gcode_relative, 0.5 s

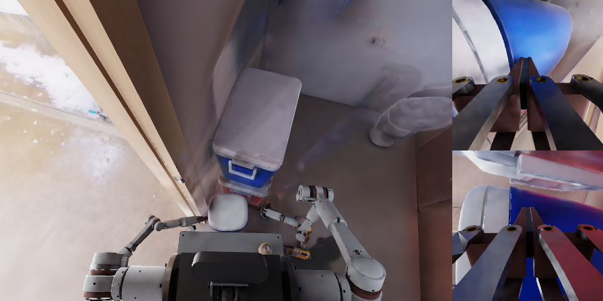R 387 -114 328, 39 90 -21, 9 -26 -96, 0. L 305 148 337, 27 -61 -74, -6 76 -65, 0. Camera 41 -2 1716, 46 3 -89, 2 -100 -2

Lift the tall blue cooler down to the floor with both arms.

T1 G91 G1 X0.3 Y-0.3 Z-5.6 A-0.4 B-0.1 C-0.1 S0.0
T2 G91 G1 X-0.6 Y-0.3 Z-5.6 A0.9 B0.0 C-0.3 S0.0
